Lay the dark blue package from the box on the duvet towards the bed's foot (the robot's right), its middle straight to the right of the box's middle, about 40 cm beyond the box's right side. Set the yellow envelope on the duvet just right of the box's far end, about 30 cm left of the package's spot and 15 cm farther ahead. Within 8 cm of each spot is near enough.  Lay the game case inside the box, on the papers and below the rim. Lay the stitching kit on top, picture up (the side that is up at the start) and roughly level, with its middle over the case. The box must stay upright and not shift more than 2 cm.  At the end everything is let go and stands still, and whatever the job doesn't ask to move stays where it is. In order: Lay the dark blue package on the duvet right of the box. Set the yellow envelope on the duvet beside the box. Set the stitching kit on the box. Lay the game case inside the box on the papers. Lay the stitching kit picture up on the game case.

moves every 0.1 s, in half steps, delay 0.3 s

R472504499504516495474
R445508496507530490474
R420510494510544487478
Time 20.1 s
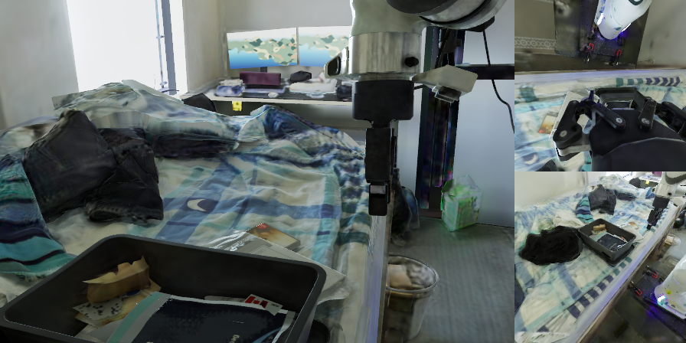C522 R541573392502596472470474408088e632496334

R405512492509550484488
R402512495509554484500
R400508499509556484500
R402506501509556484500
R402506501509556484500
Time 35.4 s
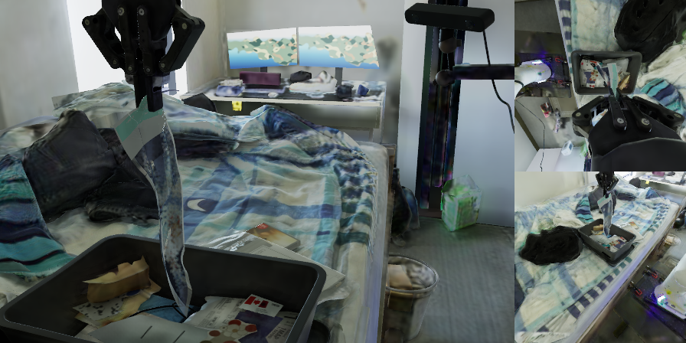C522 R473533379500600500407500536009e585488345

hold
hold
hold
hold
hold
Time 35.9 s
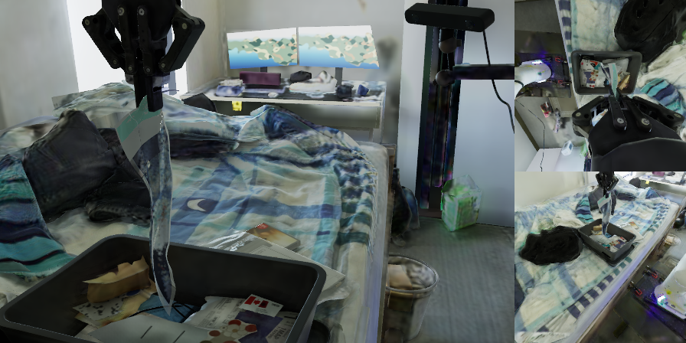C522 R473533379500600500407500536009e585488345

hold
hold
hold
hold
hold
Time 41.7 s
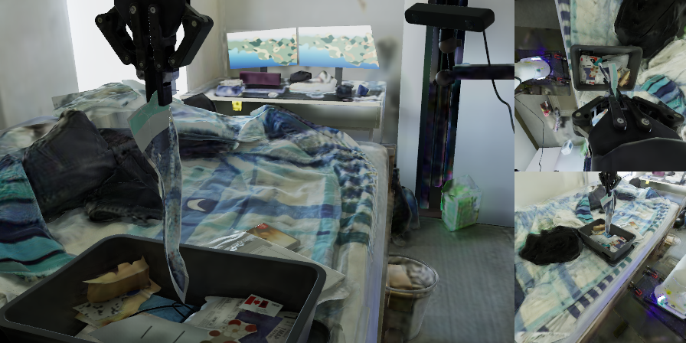C522 R476533388500600500407500536009e585488346

R558506553
R559506556
R560506558
R563506566
R555508554
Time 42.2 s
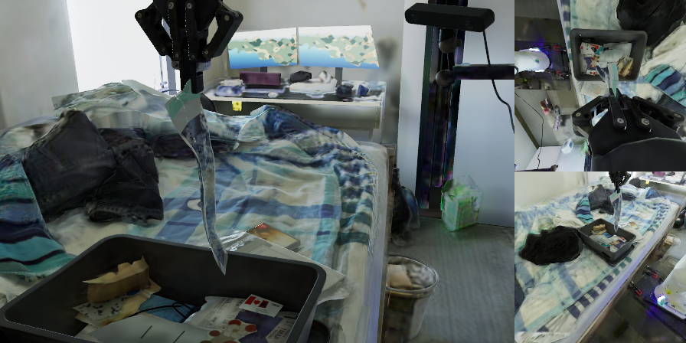C522 R483533401500600500407500536009e587488347

R554508556
R555510559
R560510567
R551510554
R553514555
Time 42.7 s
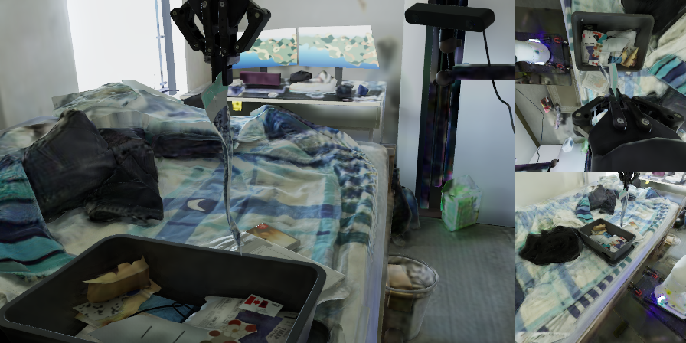C522 R491533413500600499407501536009e588488348

R554518558
R557522566
R549520554
R551522554500498504491
R552526557
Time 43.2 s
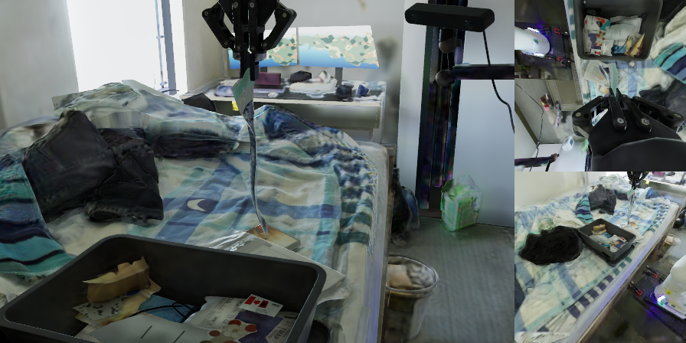C522 R501534427500600500407500536009e589488350

R558530564502498505491
R548528551
R550530550502500505491
R551532552
R557534559501500507491
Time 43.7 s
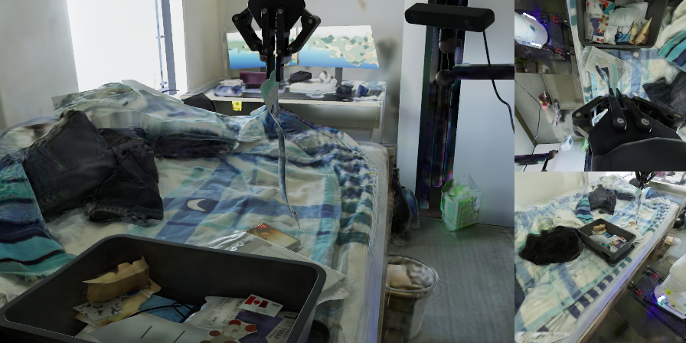C522 R510537440498600500407499536009e591488351

R551530548
R550530550
R550532552
R551536559499498506491
R542532549499500506491
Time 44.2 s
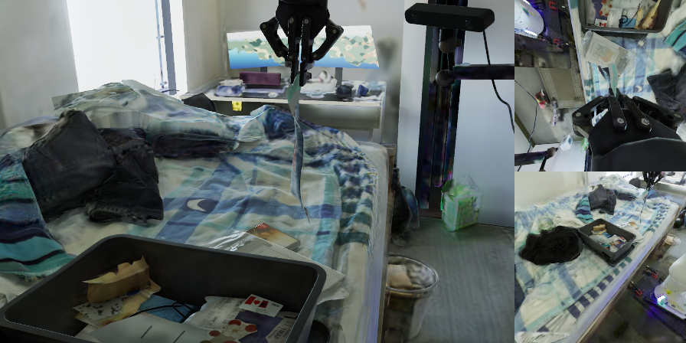C522 R520541451497600502407496536009e592488352

R542534549499500508491
R542534550499500508491
R545534556498500510491
R535530545498500510491
R538532549497500512491
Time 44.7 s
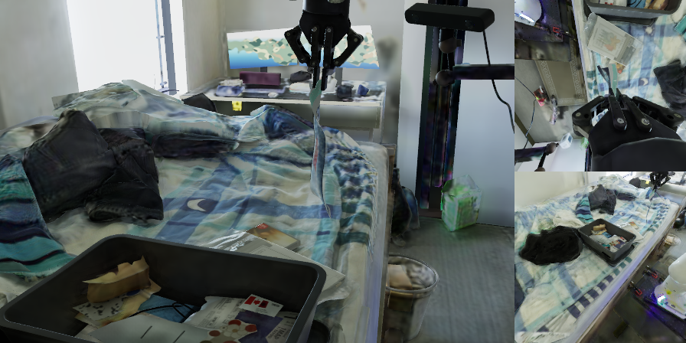C522 R530546462496600503407495536009e591488355

R538532553497500512491
R544532560497500512491
R534526552498500510491
R525530559498500510491
R517532566501500509491
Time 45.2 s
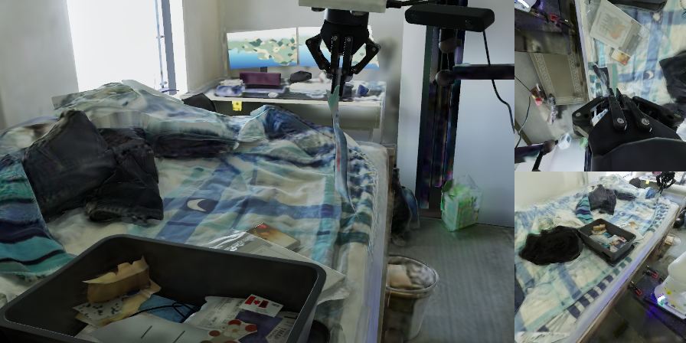C522 R540551473494600504407493535009e590489359

R517538577501500509491
R513532562501502509491
R486536559499502506491
R459540556499502506491
R441544557
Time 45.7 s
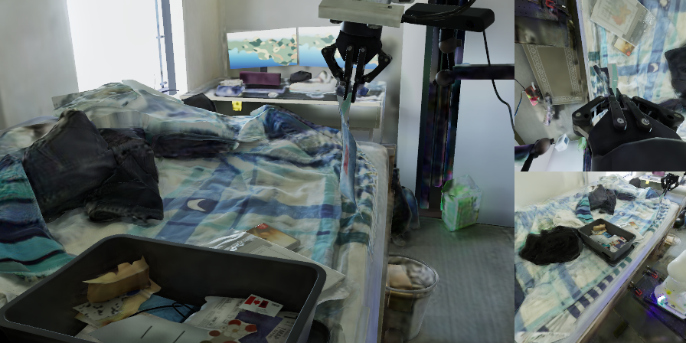C522 R546557484491600504407490535009e585491365

R431550555
R425554553
R420552549
R420554544
R421556542501502507491
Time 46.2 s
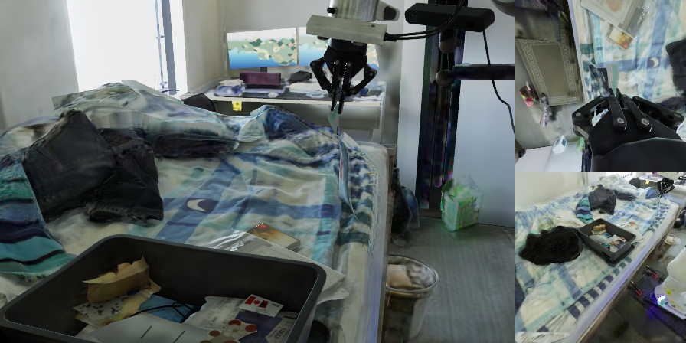C522 R539565493490599504407489535009e577495373

R423556539501502509491
R423558537501504509491
R426558536501504509491
R426558536501504509491
R426560536502504510491
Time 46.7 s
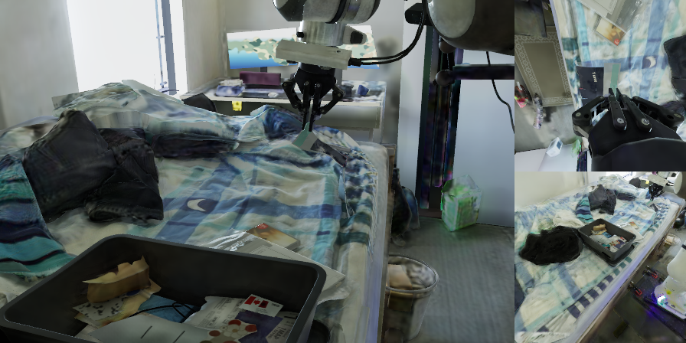C522 R525577500489599504407488534009e568502381

R428562537502506510491
R430562535501506509491
R434566533501506507491
R436570533499506506491
R442564529499508506491
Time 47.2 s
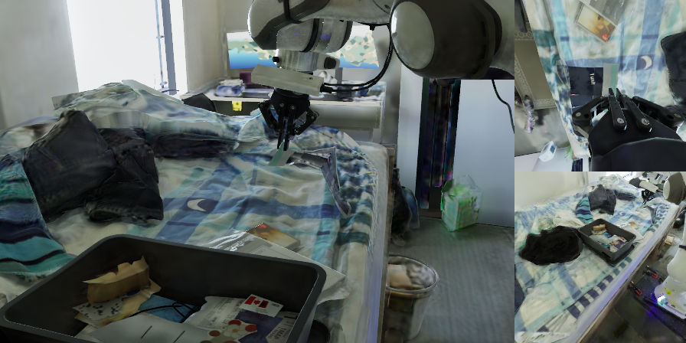C522 R513589505486599505407485532009e561509388

R449562528499508506491
R455554524500510504491
R460546522500510504491
R464536519499510506491
R467528516499508506491
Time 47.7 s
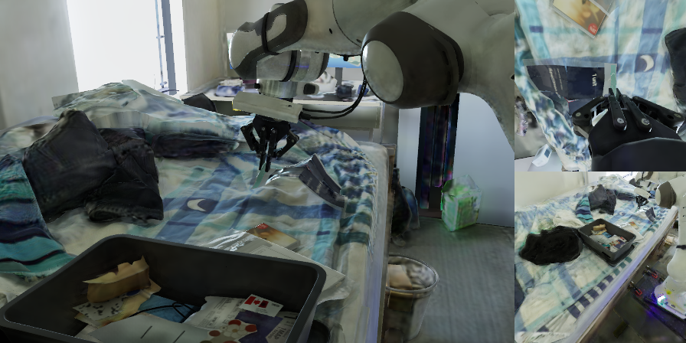C522 R504603509486599505406485531009e556518393

R475516513499508506491
R478512510499510506491
R482510507501510507491
R482510507501510507491
R481512505499510506491
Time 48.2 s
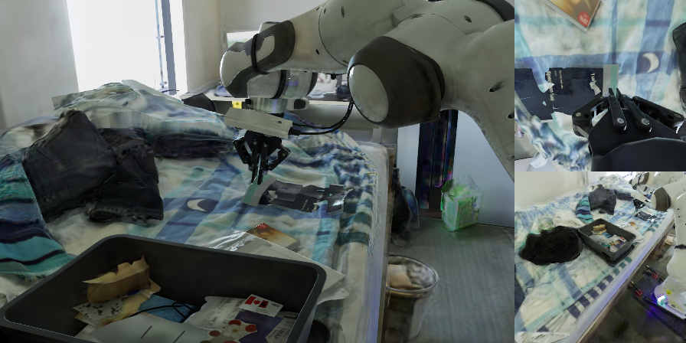C522 R501610511486599505406486531009e554523396

R481514503499508506491
R481514503499508506491
R483508504499508506491
R485502504499510506491
R488498503499510506529
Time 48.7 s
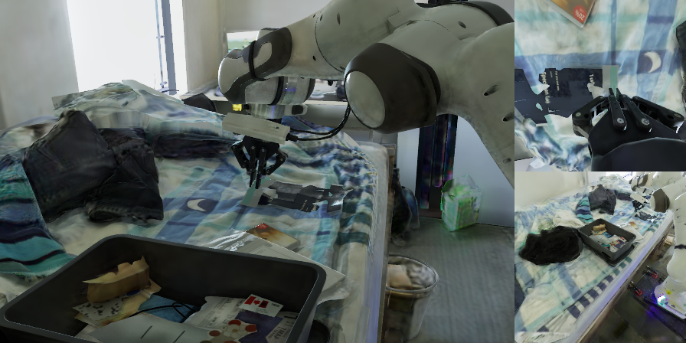C522 R500613512486599505406485531009e553524397

R488496503499510506529
R488494502499508506528
R487494501499508506518
R488496502498508506509
R493498501498506504500
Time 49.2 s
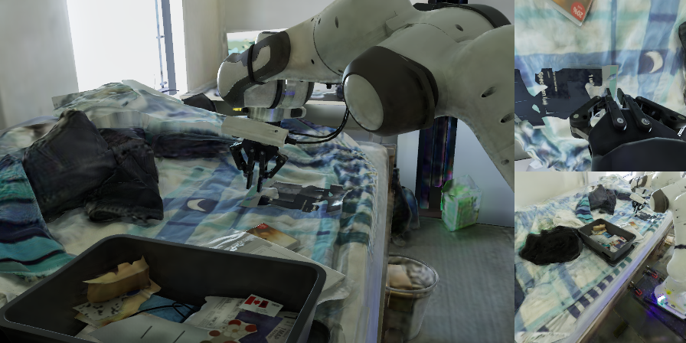C522 R499614512486599505406485532024e552525398

hold
hold
hold
hold
hold
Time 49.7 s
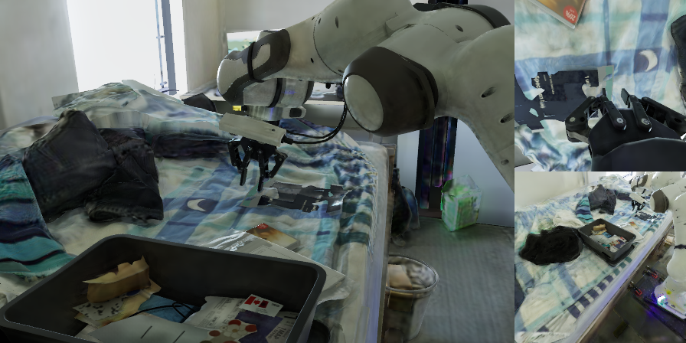C522 R498613512483598505408483535038e553525398

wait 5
R499454493
R498408490
R489382460498502499500
R485368433499504497500
R483400408498508495500
R484436391499508493500
R488472382497510492500
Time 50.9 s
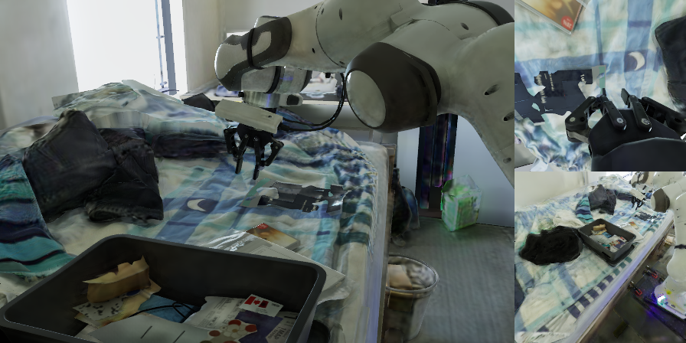C522 R494601511480598506409480536038e553522395

R505494407497508492500
R507496412501508494500
R507494412502508494500
R500490402502510494500
R505490417502508494500
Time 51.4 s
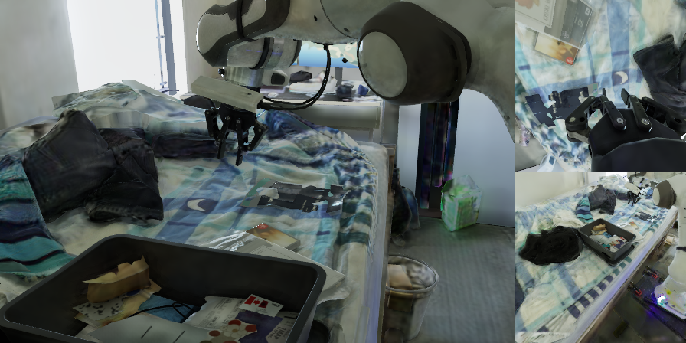C522 R486592496481598505411481541038e554513385

R502488414502508494500
R504488410502508494500
R500488402504510495500
R506490420503506497500
R503488416503506497500
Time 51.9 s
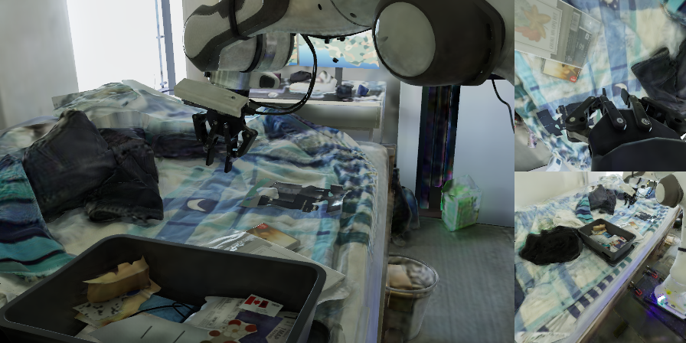C522 R481591484482598506412482545038e555507378

R504488415502508496500
R500488404503510497500
R504492424503506497500
R502492418503506497500
R501492416503508497500
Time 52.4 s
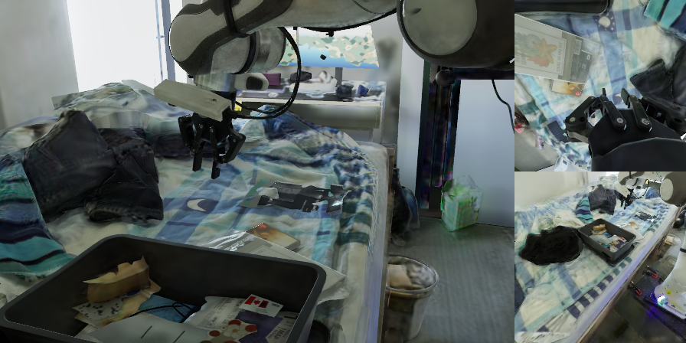C522 R475589469484598507415482550038e558502370

R497490405503508497500
R503492423503506499500
R500492419503506499500
R499494417503506499500
R494496406503508499500
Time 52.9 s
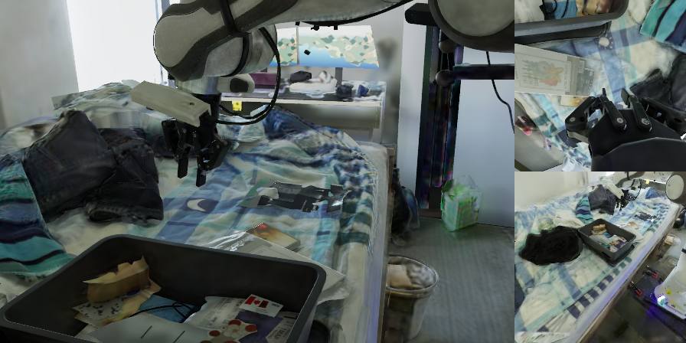C522 R470587456485598508418483554038e561498365

R499498421503506499500
R498500419
R497502416503504499500
R492504407503506499500
R499504426
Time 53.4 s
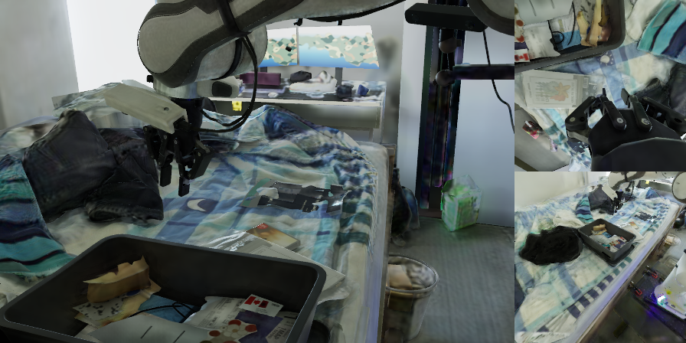C522 R465586443485599508420483558038e564496361

R498506423504504500500
R497508420504504500500
R493510414504506500500
R498508428
R502508435
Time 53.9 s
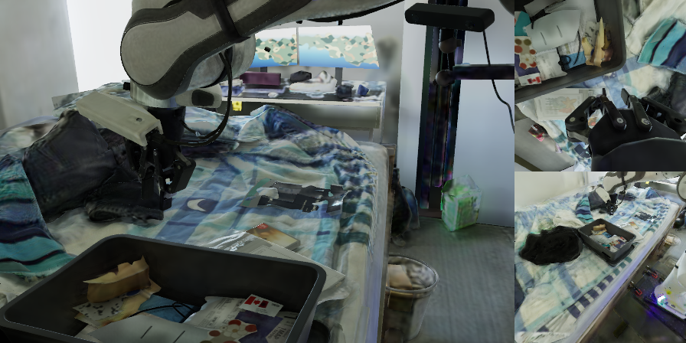C522 R460586430486599509423483562038e565495358

R506508446503502499500
R508506451
R508506456
R510504461504500500500
R512504466
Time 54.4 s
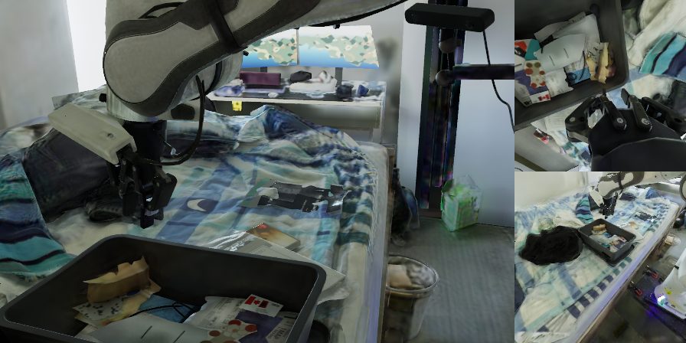C522 R455588418486599509425484564038e566494355

R515504470
R515504470504500500500
R514504471
R514502471
R517502477
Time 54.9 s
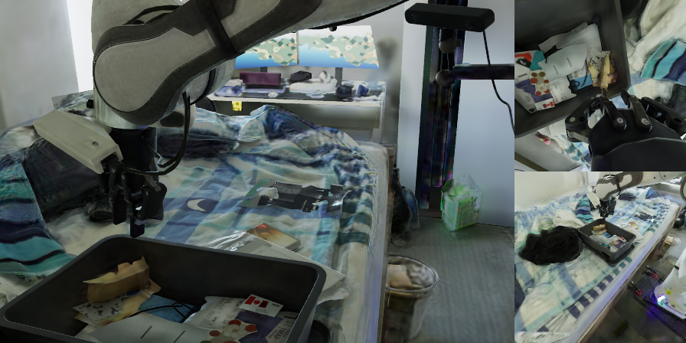C522 R453588414486599509426484565038e565494355

R519502482
R521502487
R522500490
R522500490
R517500492
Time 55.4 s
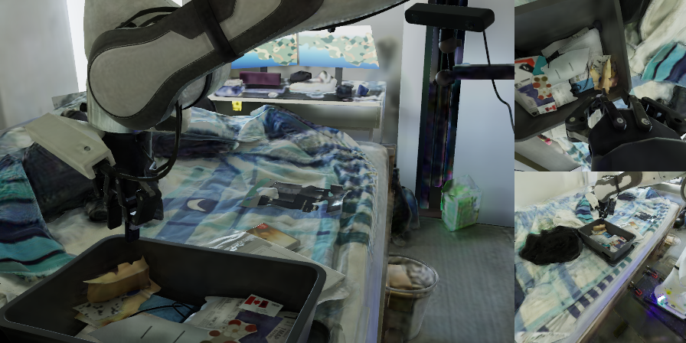C522 R452589411486599510426483565038e565494354

R511502496
R506502501
R500502504
R498502506
R496502505
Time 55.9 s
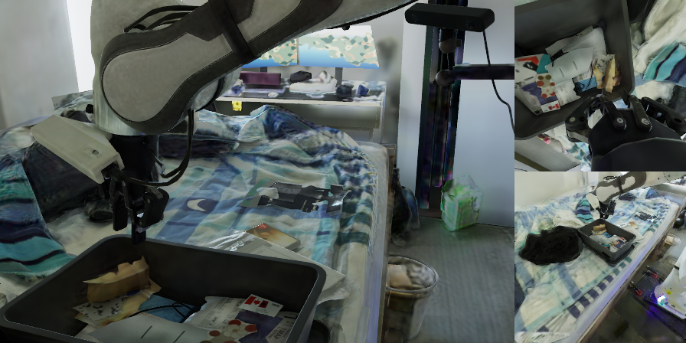C522 R455588409486598511425482564038e569493353

R495502502
R495502502
R495502502
R495502502
R495502502
R495502502
R495502502
R495500502
R495500502
R497498503
hold
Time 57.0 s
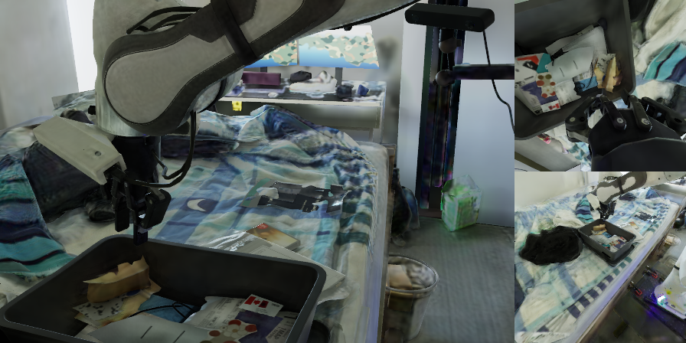C522 R455589410486598511425482564038e569493353

hold
hold
hold
hold
R488524488
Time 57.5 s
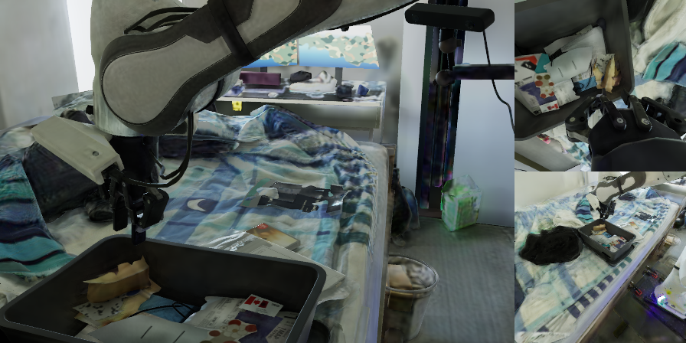C522 R455589410486598511425482564038e568493353

R472548475
R471546477
R472556479
R476560485499500502500
R482564490
R486566492
R493560491
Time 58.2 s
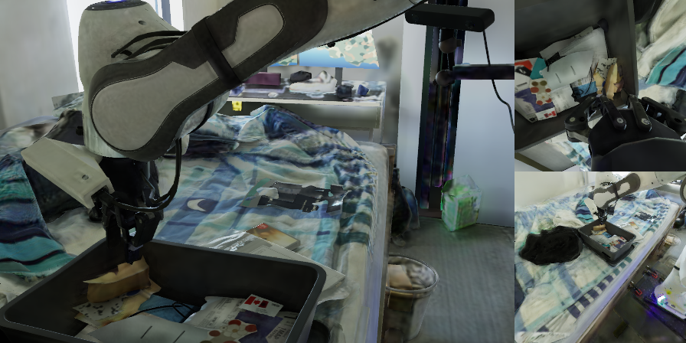C522 R451597408487598512425482563038e563495353

R497554488496502505500
R499546487496502505500
R499542487496502505500
R502528486494502504500
R502518486494502504500
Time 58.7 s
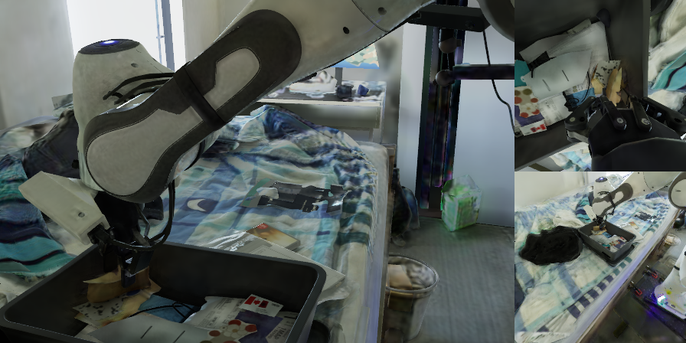C522 R450607409488598514424482563038e558498354

R502508486494502504462
R502504486493502506462
R502502486493502506466
R502504486494502504473
R501504487494502504473
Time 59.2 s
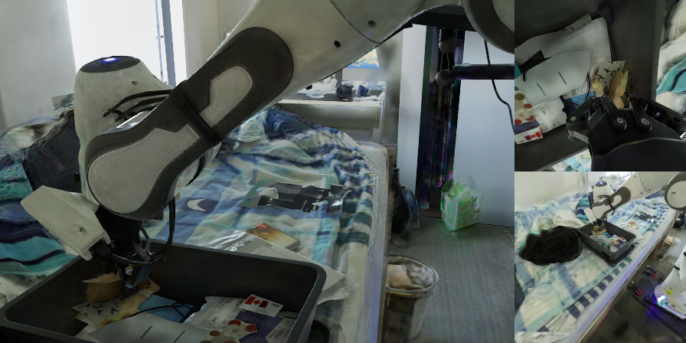C522 R450611409488598514424482563031e556499354

R501504487494502504473
R501504487494502504490
R501504487496502505490
R501504487496502505490
R501504487496502505490
R502486486496502505490
R502468486496502505490
R503452484496502505490
R502436486495500507475
R502420486492500503479
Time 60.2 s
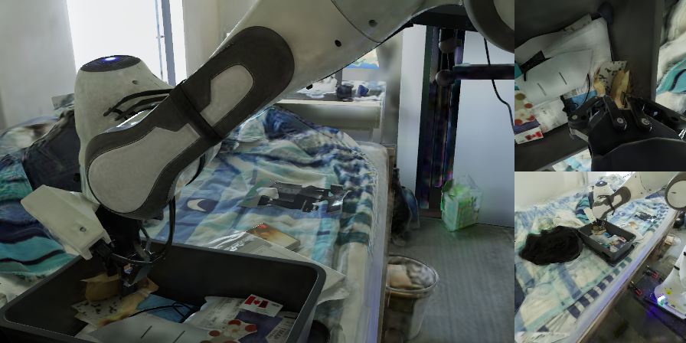C522 R450610408488598513424482563026e556498354

R506408485490500498479
R512394483485500489479
R514388482481500483490
R513384484477500482490
R511386485476498481490
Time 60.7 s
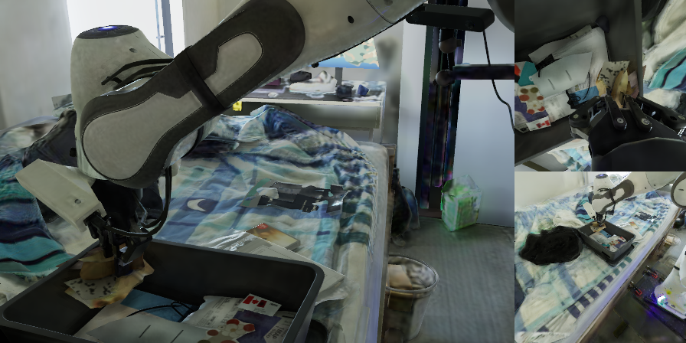C522 R450598408489599512425484564021e560497353

R505420489481496488490
R499456493485494494490
R496490494491494496490
R497506492491496496490
R497508492492496499490
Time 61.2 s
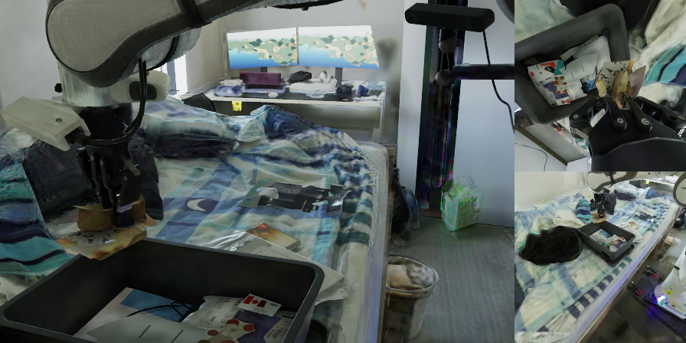C522 R452579406498600503425496566021e560496354

R499504493492496499490
R500498496494496499490
R502494496
R500494496
R500498496
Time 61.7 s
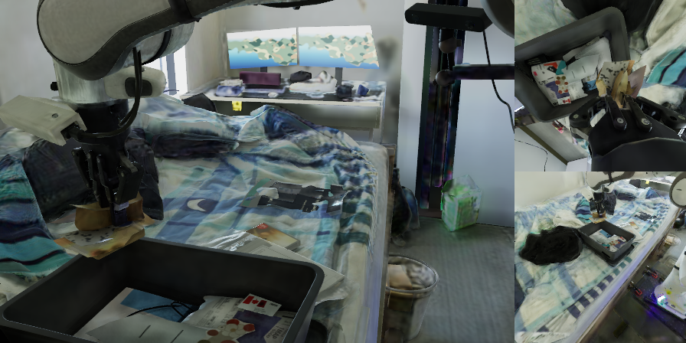C522 R451580406500600501424499566021e559497354

R500500496
hold
hold
hold
hold
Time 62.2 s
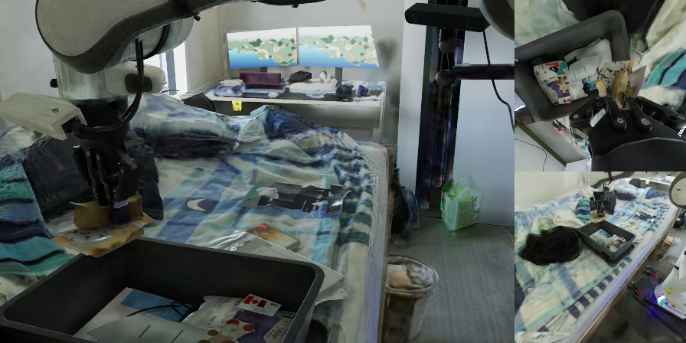C522 R451580405500600500424500565021e559497355

R504502530500496500490
R507504560500490500490
R507504586500486500490
R505504600500484500490
R502504603500484500490
R498504601500484500490
R496504601500484500490
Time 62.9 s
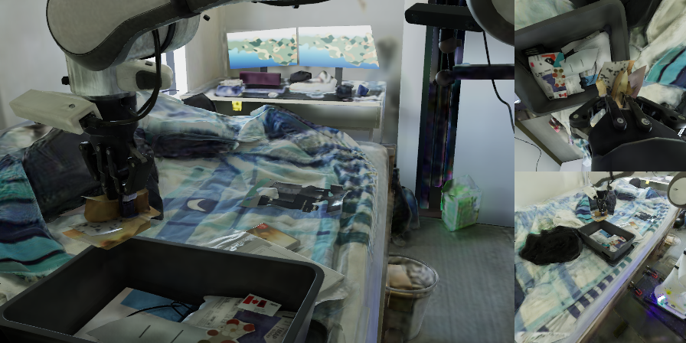C522 R453580413500600499421500561021e558498357

R496504601503482499490
R496504601503482499490
R496504601503482499490
R495506602501482498490
R495506602501482498490
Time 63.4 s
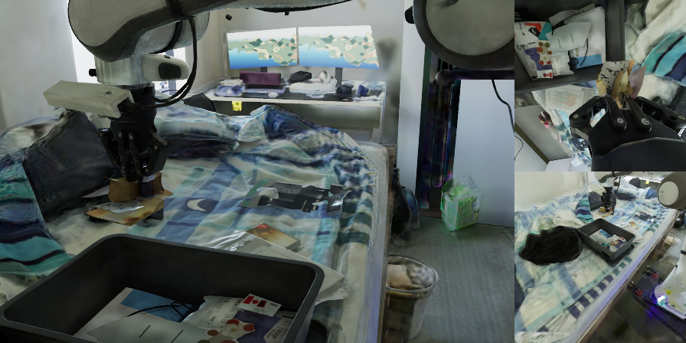C522 R455581434499600499414500552021e552503364

R495528593503484499490
R492550584503486499490
R492560569503488499490
R488574549504492500490
R484584532504496500490
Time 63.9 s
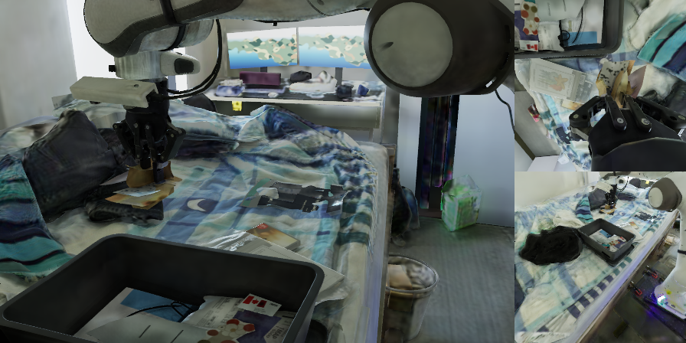C522 R457584451499600498409500542021e547510371

R483586519506498502490
R486590513506498502490
R490592509506500502490
R494578504
R495570502
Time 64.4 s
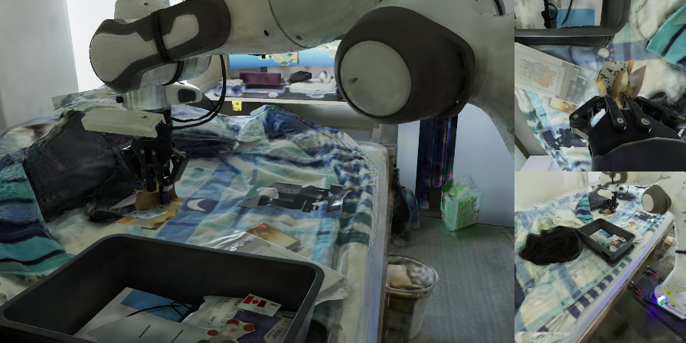C522 R456600456501600497408502540021e542516375

R496564500
R496542500505498504490
R496524500505498504490
R496508500505498504521
R496506500505498504521
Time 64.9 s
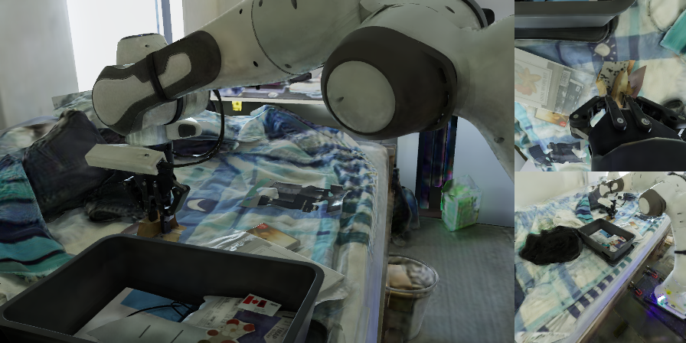C522 R456613457501600497409502540021e540519376

R497506501505498504521
R501504498504498502513
R502500496
R503494497
R505494498
